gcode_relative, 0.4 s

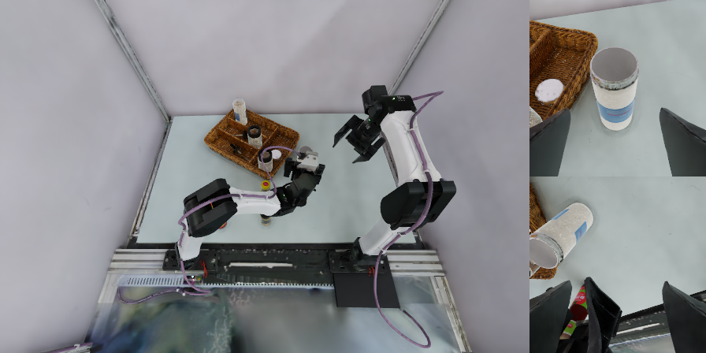R 342 -263 229, 28 4 -96, -65 -73 -22, 83. L 333 -119 162, 97 -23 -12, -23 -97 -1, 82. Camera -119 10 848, 50 3 -87, 1 -100 -2

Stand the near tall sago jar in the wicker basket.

T1 G91 G1 X-5.2 Y-7.6 Z0.0 A0.0 B0.1 C-1.4 S83.3
T2 G91 G1 X9.8 Y-14.0 Z-41.3 A3.0 B-0.6 C-0.5 S82.0
